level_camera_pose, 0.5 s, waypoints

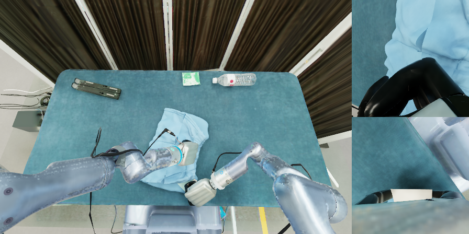R 84 727 -46, 4 100 5, -64 6 -76, 62, tips -20 85 129, -31 137 140, -33 76 90, -45 76 72, -61 78 61. L -2 636 93, -49 85 20, 86 51 -6, 63, tips -3 83 130, 11 137 141, 18 75 89, 32 78 73, 50 79 67. Camera 751, 0 93 36, 100 0 0
R521682238504600505436506424062t500500500i500500500m500500500r500500500l500500500 L500659273451585520586551494063t500500500i500500500m500500500r500500500l500500500

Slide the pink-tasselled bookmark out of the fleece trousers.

R525682236504600505435506424019 L500659273451585520586551494060
